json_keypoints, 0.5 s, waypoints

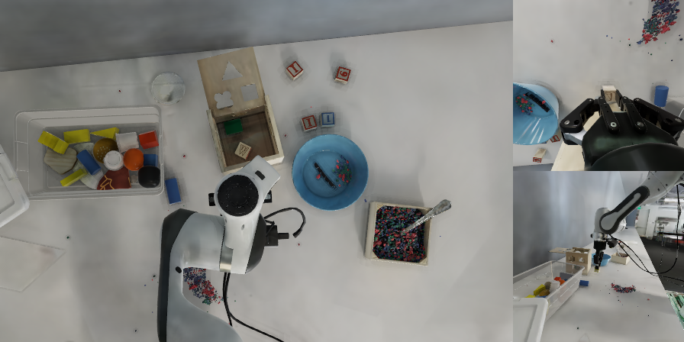R 537 -99 58, 1 1 -100, 4 100 1, 29. Camera 513 -136 1301, 7 0 -100, -9 -100 0
{"arm": {"points": [535.9, -100.5, 177.9, 536.1, -123.6, 57.7, 537.9, -74.6, 58.3]}}

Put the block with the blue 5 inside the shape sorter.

{"arm": {"points": [547.4, -98.2, 317.6, 554.4, -110.6, 198.0, 559.5, -91.2, 197.9]}}
